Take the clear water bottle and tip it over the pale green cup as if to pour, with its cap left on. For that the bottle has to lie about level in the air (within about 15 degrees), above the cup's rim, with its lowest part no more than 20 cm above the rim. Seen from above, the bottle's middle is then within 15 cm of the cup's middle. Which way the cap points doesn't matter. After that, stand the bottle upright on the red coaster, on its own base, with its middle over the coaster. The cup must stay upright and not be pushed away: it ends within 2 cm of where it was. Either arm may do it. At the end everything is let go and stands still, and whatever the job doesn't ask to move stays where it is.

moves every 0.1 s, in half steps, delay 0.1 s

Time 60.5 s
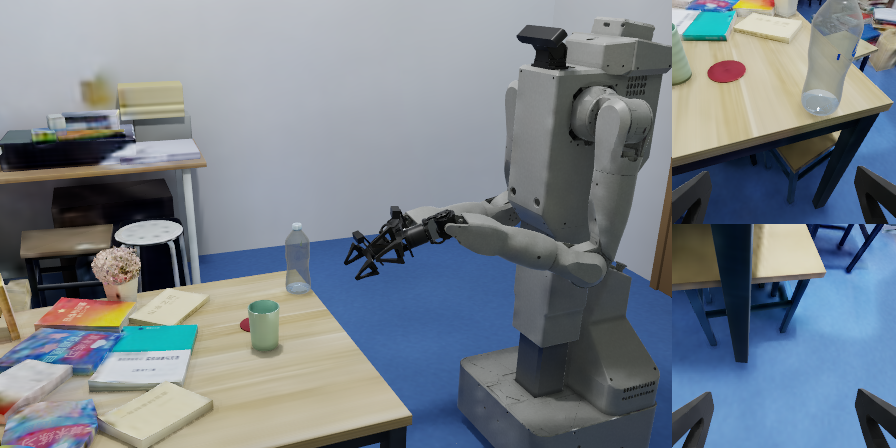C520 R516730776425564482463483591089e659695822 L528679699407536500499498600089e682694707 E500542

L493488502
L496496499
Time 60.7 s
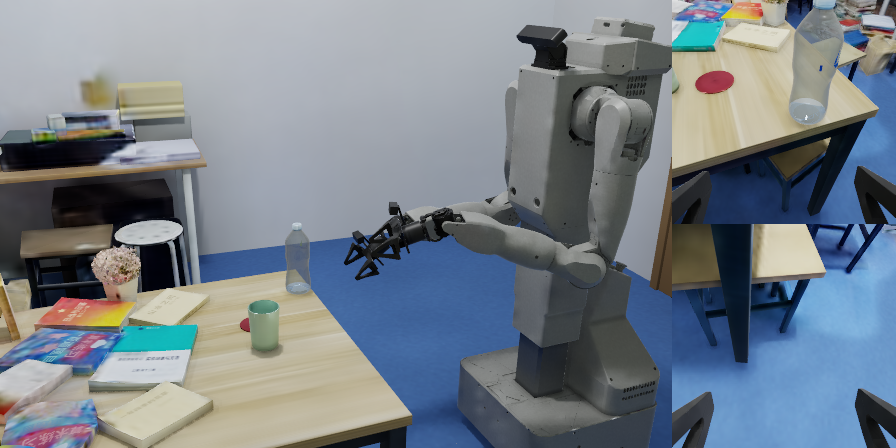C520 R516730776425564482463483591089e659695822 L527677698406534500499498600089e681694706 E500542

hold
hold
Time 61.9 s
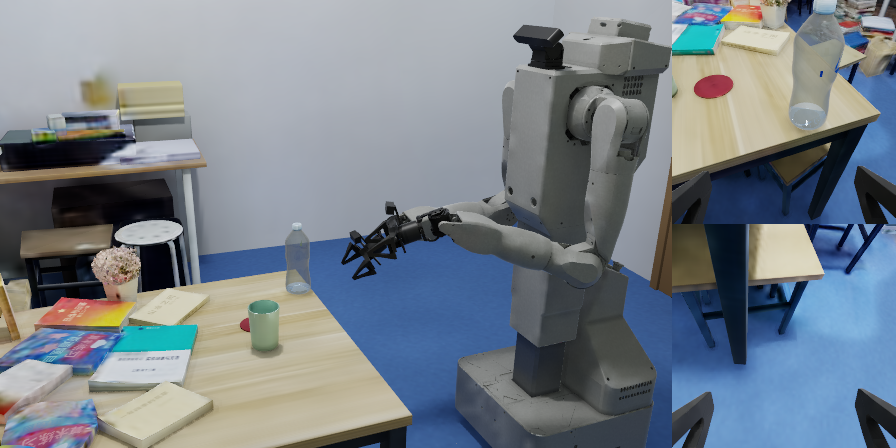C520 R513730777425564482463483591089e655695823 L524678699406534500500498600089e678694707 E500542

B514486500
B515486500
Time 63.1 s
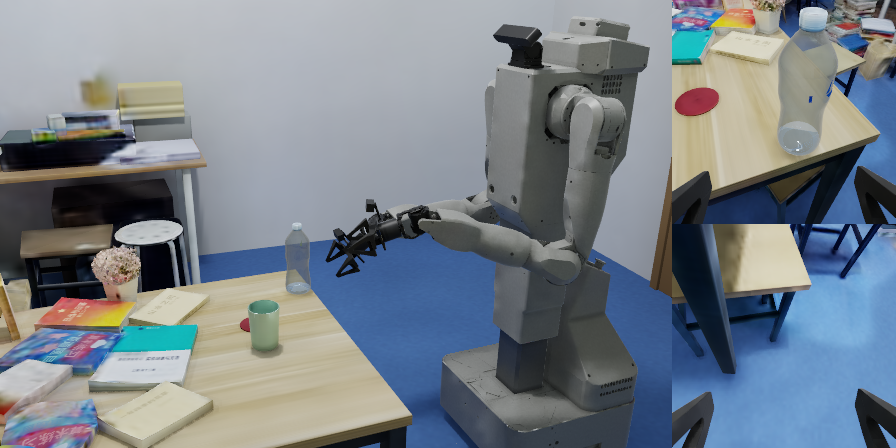C520 R499730782425564482463483591089e642695829 L510678705406534500500498600089e664694712 E500542

B515486500
B514486500
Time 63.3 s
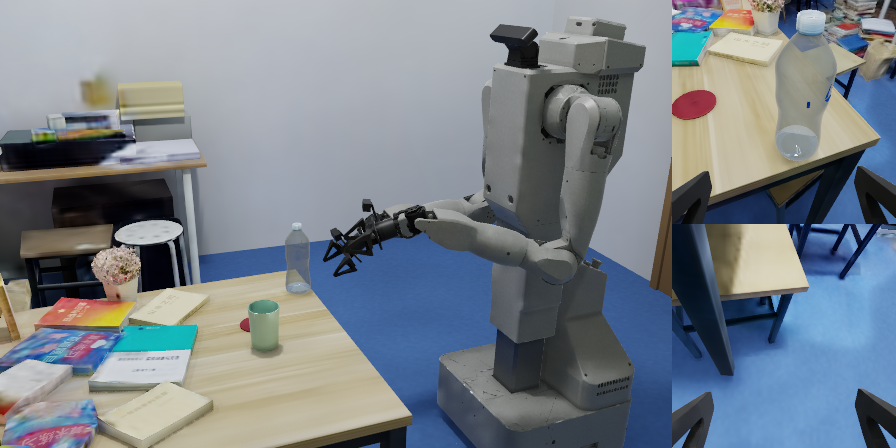C520 R497730783425564482463483591089e639695830 L508678706406534500500498600089e662694713 E500542

B514486500
B514487500
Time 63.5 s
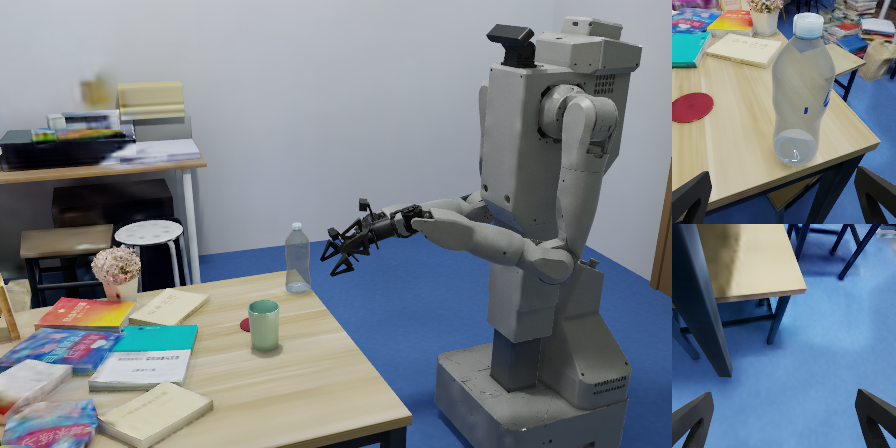C520 R494730784425564482463483591089e637695831 L506678707406534500500498600089e659694714 E500542

B514487500
B514487500
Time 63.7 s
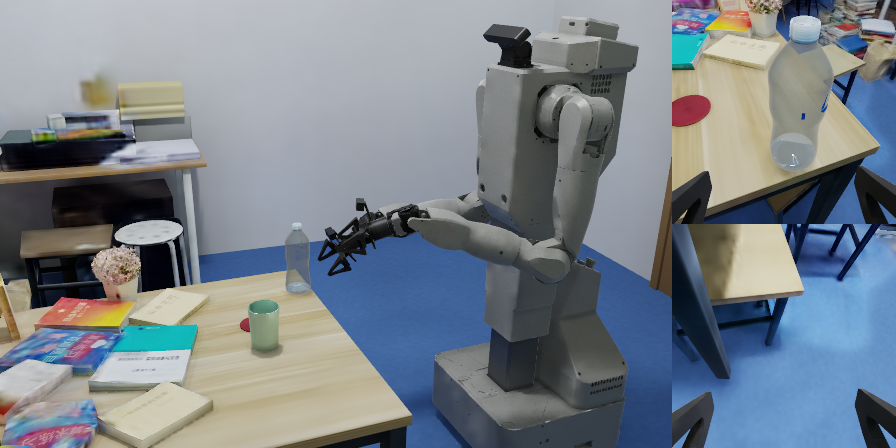C520 R492730785425564482463483591089e635695831 L503678707406534500500498600089e657694715 E500542

B514486500
B515486500
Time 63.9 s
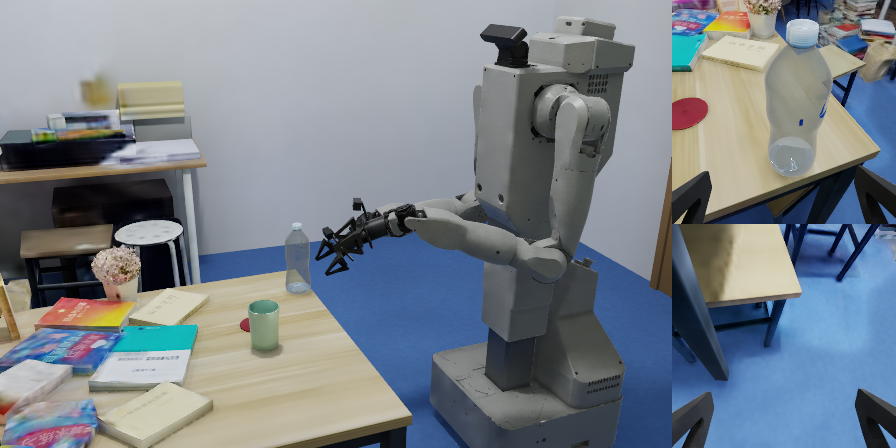C520 R490730785425564482463483591089e633695832 L501678708406534500500498600089e655694716 E500542

B515486500
B515486500
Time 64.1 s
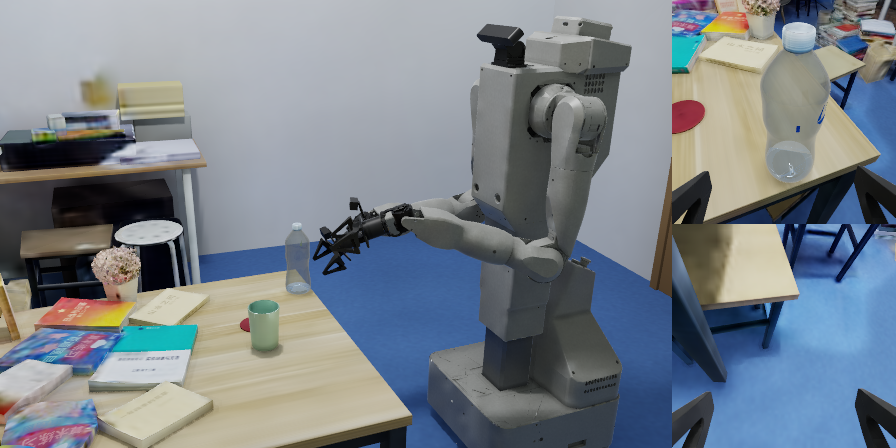C520 R488730786425564482463483591089e630695833 L499678709406534500500498600089e653694717 E500542

B515486500
B511490500
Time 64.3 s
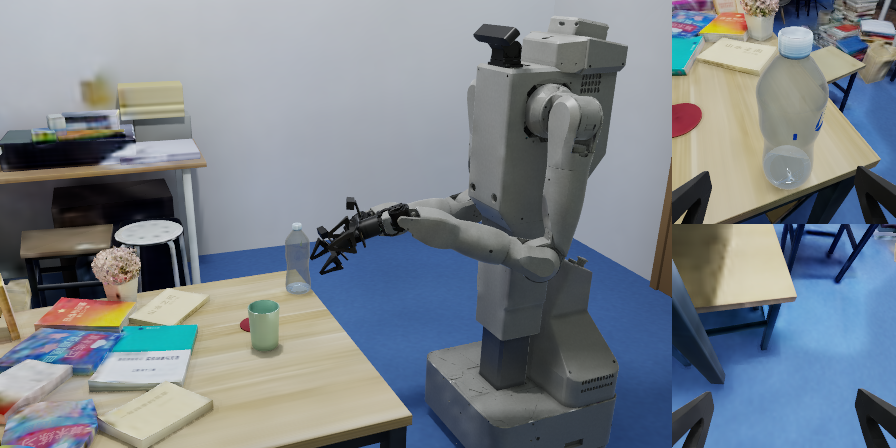C520 R485730787425564482463483591089e628695834 L496678710406534500500498600089e650694717 E500542

B507493500
B503496500
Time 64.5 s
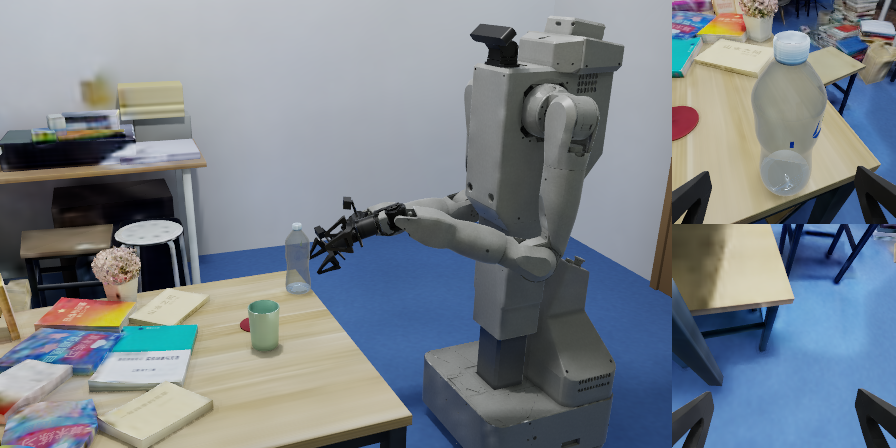C520 R484730788425564482463483591089e627695835 L495678711406534500500498600089e649694718 E500542

hold
hold
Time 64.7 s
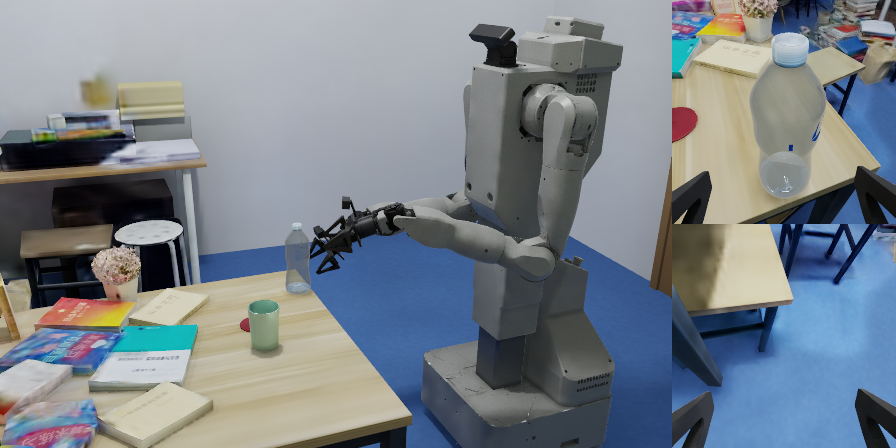C520 R484730788425564482463483591089e626695835 L495678711406534500500498600089e648694718 E500542

hold
L473510503
L445518505499500497500
L440520505
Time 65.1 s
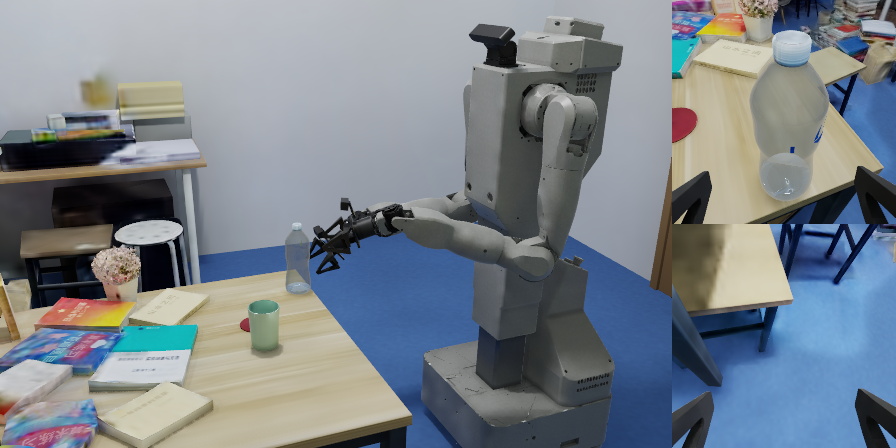C520 R484730788425564482463483591089e626695835 L490681710406535500500499600089e645694718 E500542

L436508510
L431512506
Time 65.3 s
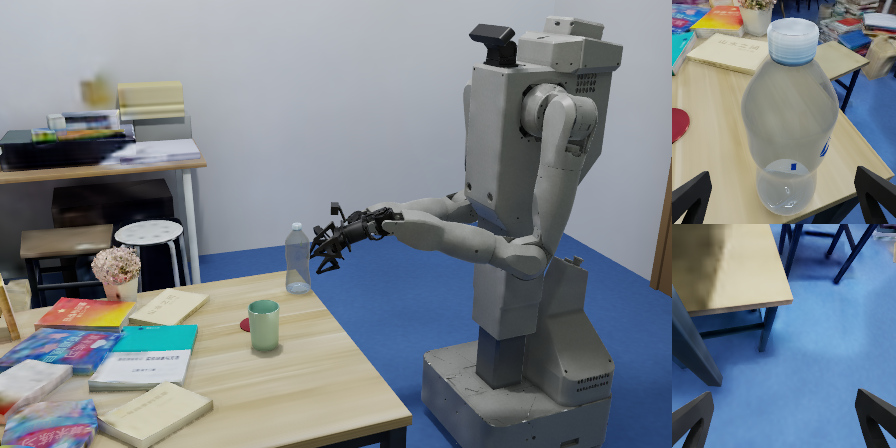C520 R484730788425564482463483591089e626695835 L485682711406535501500499600089e640692718 E500542

L445516503e456486481
L454512502e462486477
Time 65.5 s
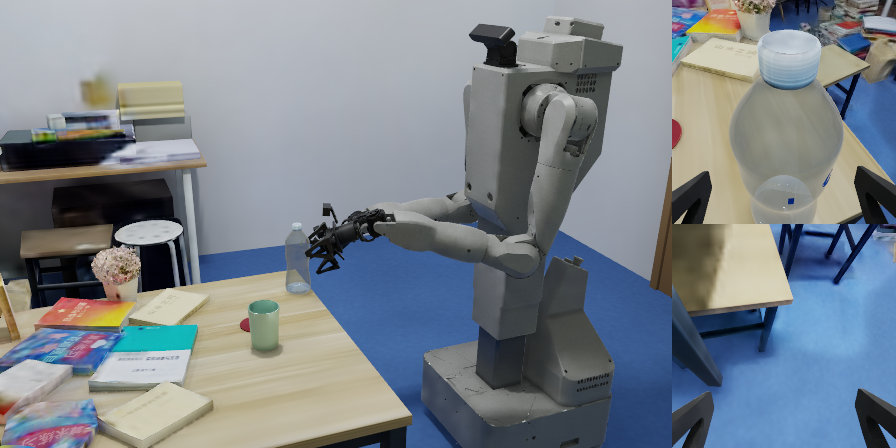C520 R484730788425564482463483591089e626695835 L478685712407536500500499600089e635691718 E500542

L454508502
L463512490
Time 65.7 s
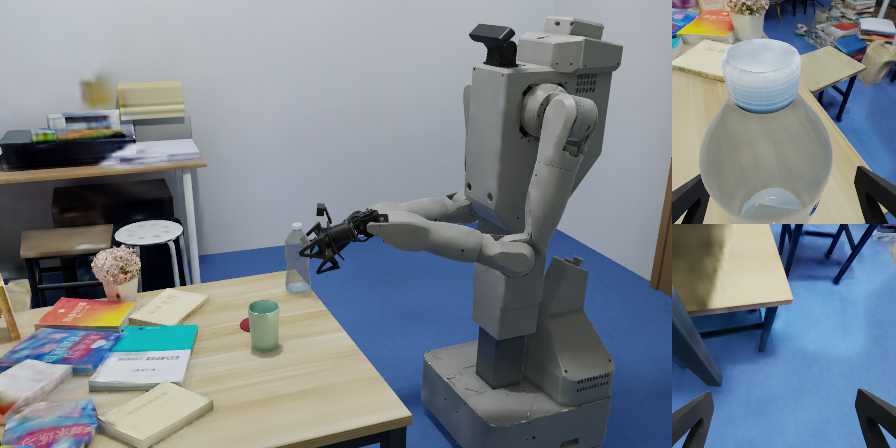C520 R484730788425564482463483591089e626695835 L474685713406535501501499600089e632690716 E500542

L476506495
L489498500501500503460
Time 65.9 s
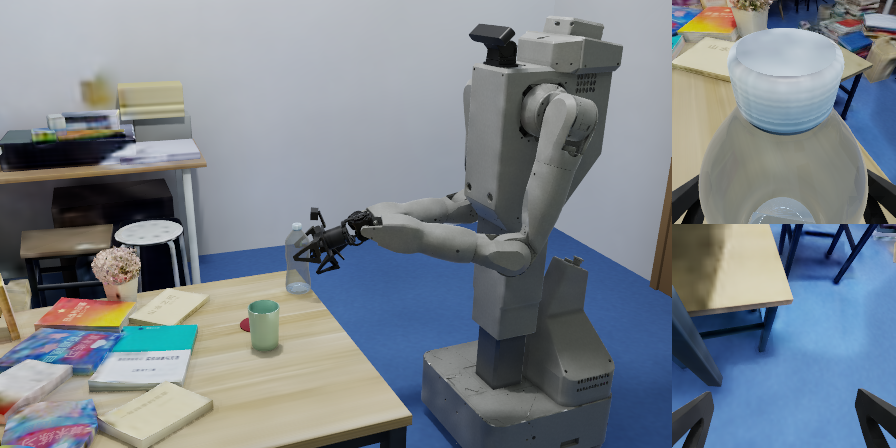C520 R484730788425564482463483591089e626695835 L472686712406535501501499600089e630689715 E500542

L496498500502500501460e497498490
L500502500500498500470e500500489
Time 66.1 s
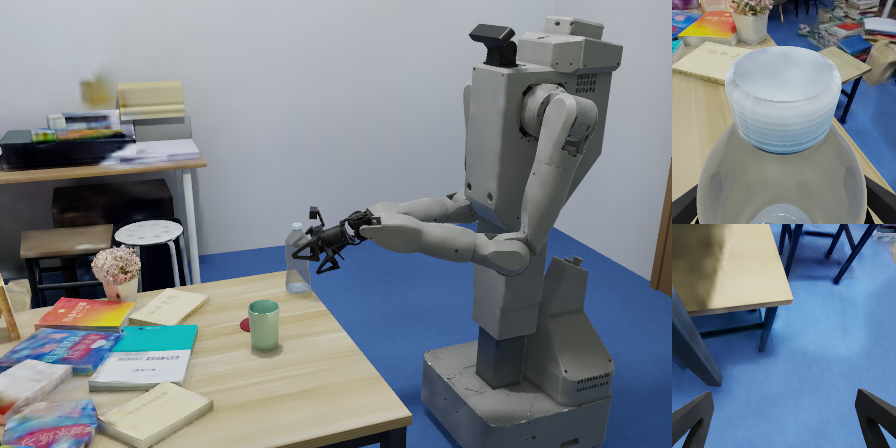C520 R484730788425564482463483591089e626695835 L471686712406534501500498600064e629689715 E500542

L500500500498500499482
L500500496498500499482
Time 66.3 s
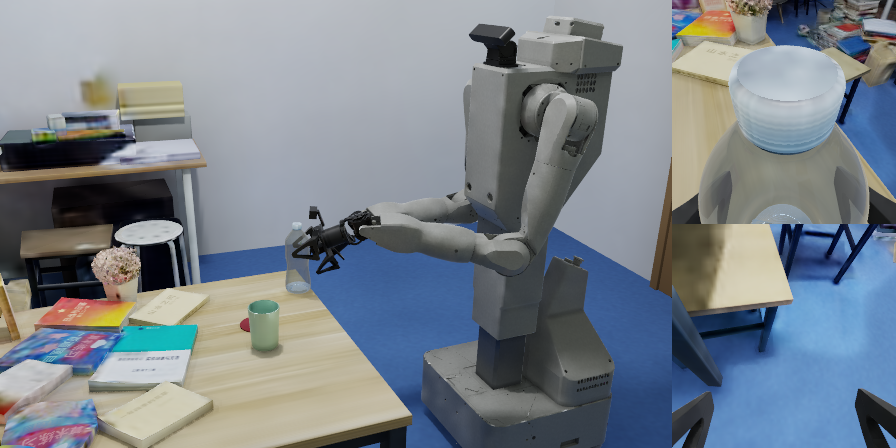C520 R484730788425564482463483591089e626695835 L471686713406534501500499600064e629689715 E500542

L500500496500500500482
L500482500
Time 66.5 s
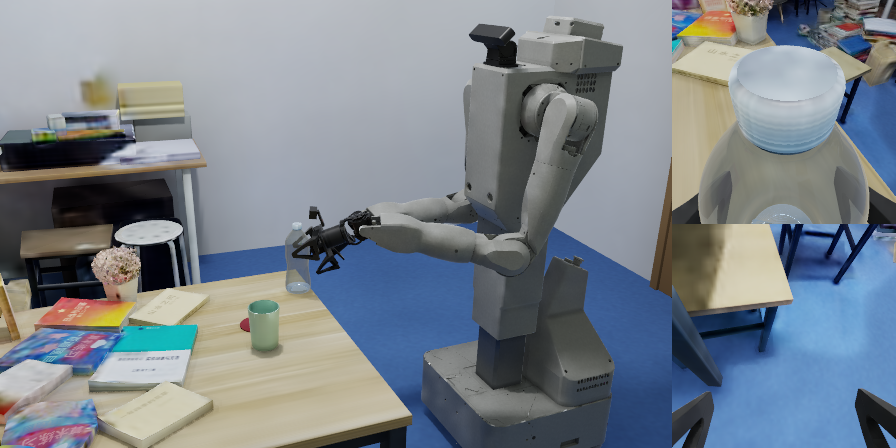C520 R484730788425564482463483591089e626695835 L471686713406534501500499600064e629689714 E500542

L500464500
L500428500
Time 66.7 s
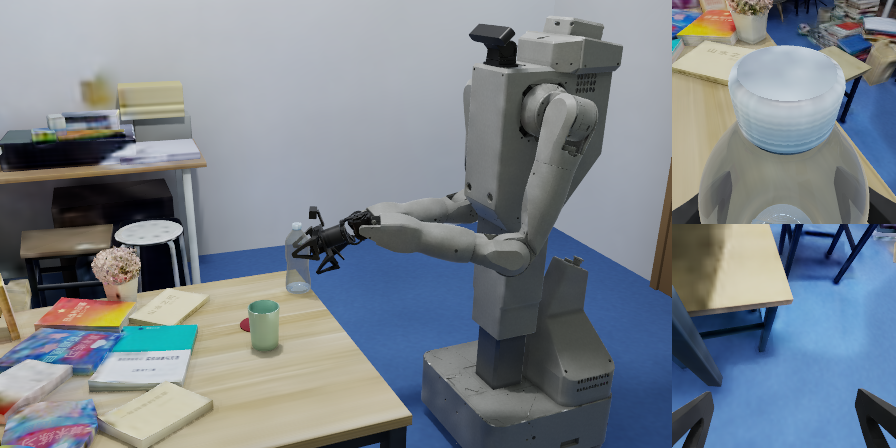C520 R484730788425564482463483591089e626695835 L472685713407536501501499600064e629688714 E500542

L498394499
L495416496
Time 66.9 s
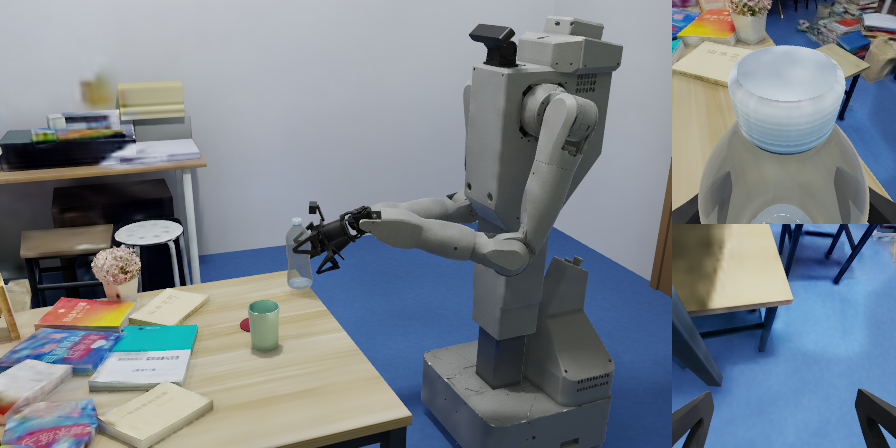C520 R484730788425564482463483591089e626695835 L472677712407537501501499600064e627688714 E500542

L494458498
L499496504
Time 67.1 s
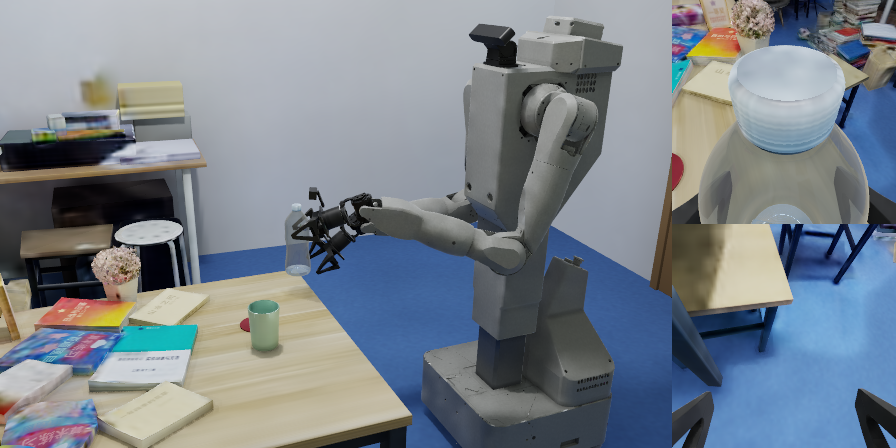C520 R484730788425564482463483591089e626695835 L471669712406534501501500600064e625687713 E500542

L501508503
L501504503
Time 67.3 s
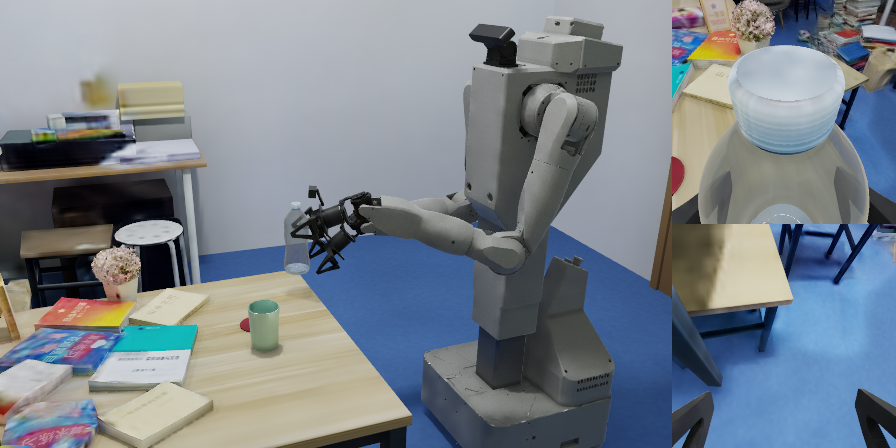C520 R484730788425564482463483591089e626695835 L471671712406535501501499600064e625687713 E500542

hold
hold
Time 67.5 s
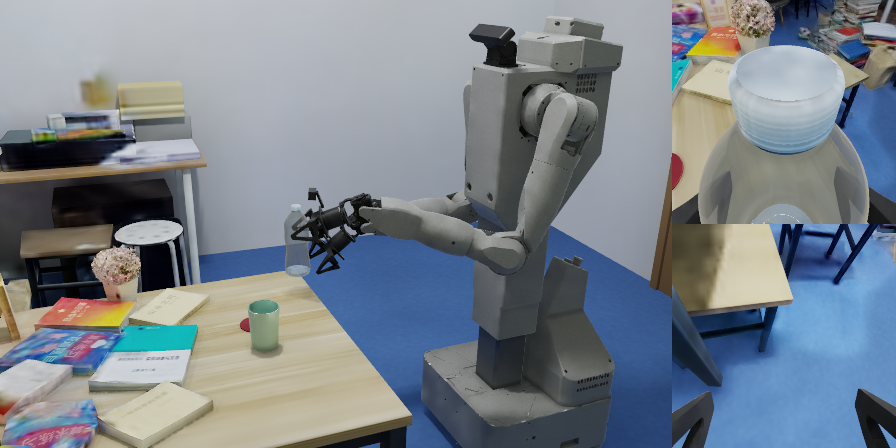C520 R484730788425564482463483591089e626695835 L471672711406535501500499600064e625687713 E500542

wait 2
L496496483511498500490
L489496466521496501490
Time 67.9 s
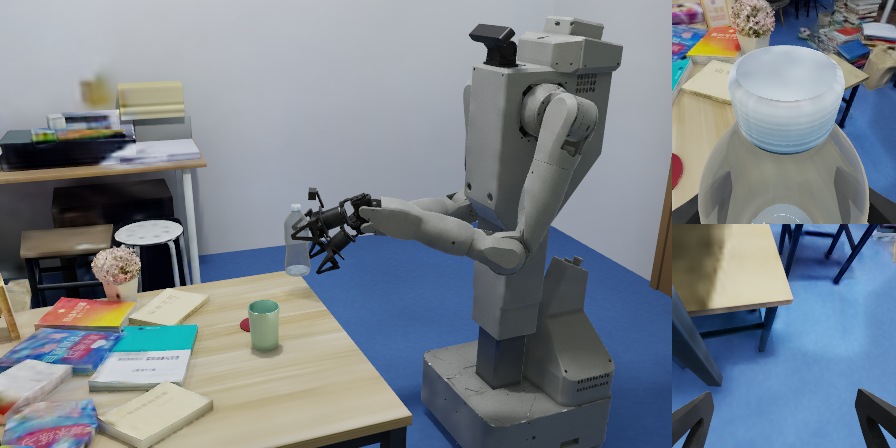C520 R484730788425564482463483591089e626695835 L471671711406535501500497600064e625687714 E500542

L484498447533494502490
L480498441540494500490
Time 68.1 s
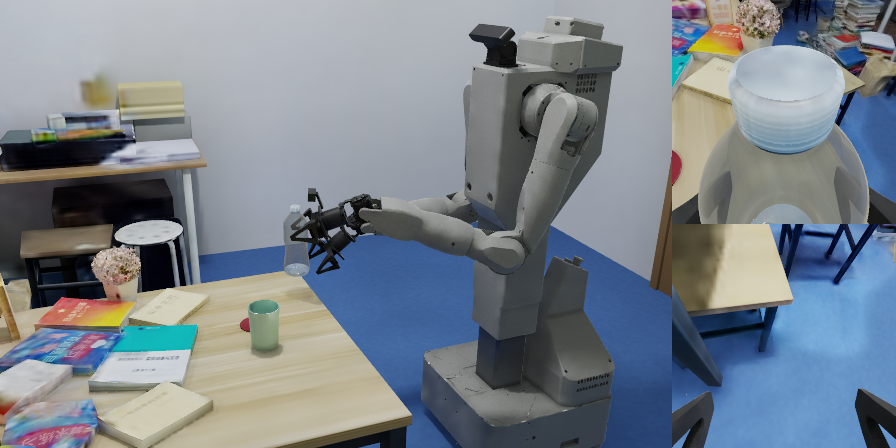C520 R484730788425564482463483591089e626695835 L470671706406534503498486599064e624686715 E500542

L473496434547494501490e470486489
L470492431549494501490e465482478
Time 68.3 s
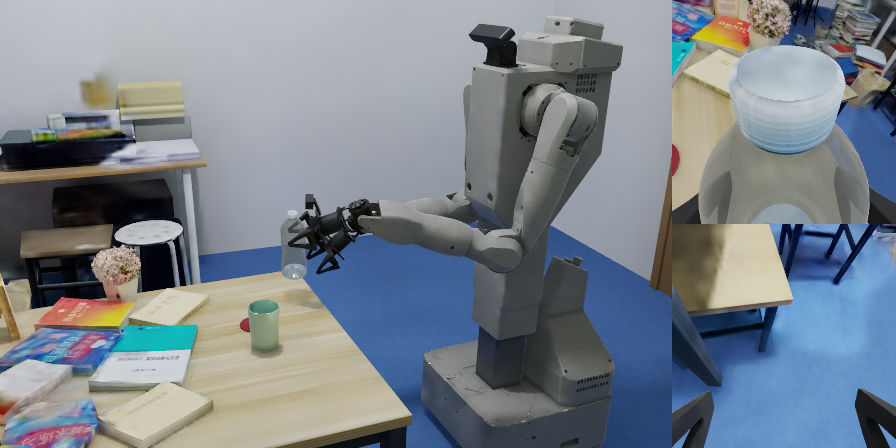C520 R484730788425564482463483591089e626695835 L468672700406534507495468594064e621685716 E500542

L469488418550494504490
L470488399554490505490
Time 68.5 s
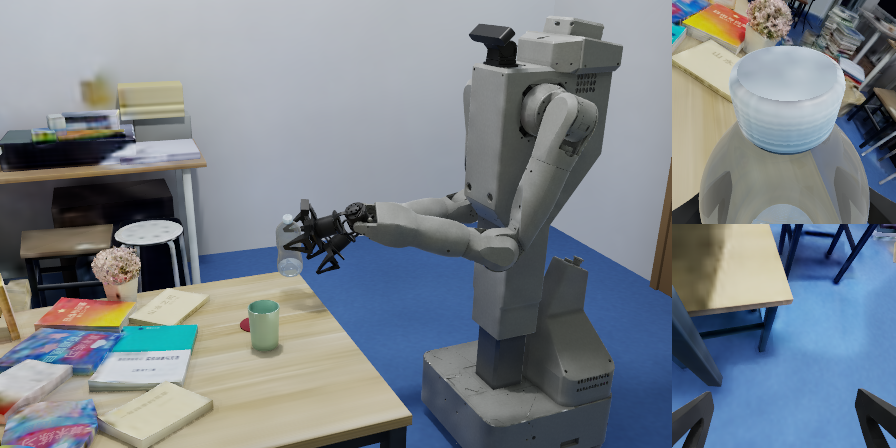C520 R484730788425564482463483591089e626695835 L465670692405531510493452588064e617683714 E500542

L467490411558494505490
L464492426560496505490e454470474
